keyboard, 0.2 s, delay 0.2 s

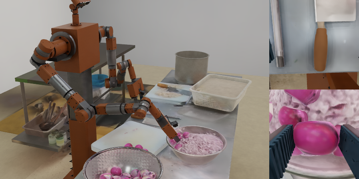R 212 789 1441, 55 79 25, 28 11 -95, 44. L 37 817 1968, 25 96 -11, -37 -1 -93, 87. Camera 933, 0 34 94, 100 0 0

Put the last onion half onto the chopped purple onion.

R> d11 f4 s3 q2 l1 x44
